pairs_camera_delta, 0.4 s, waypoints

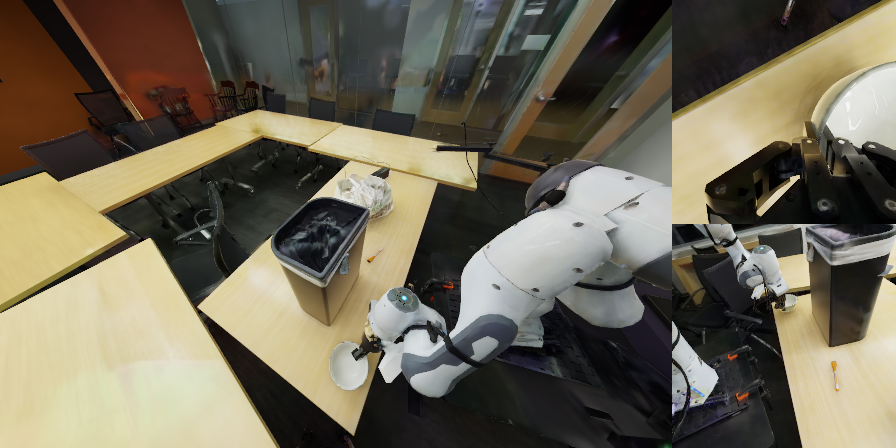R 90 447 646, -20 79 58, -81 20 -56, 5. Camera 828, -2 -70 -71

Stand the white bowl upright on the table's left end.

position x=-11 y=+5 z=+1 rotation rx=-0.2 ry=-0.4 rz=+1.3 grip=-4
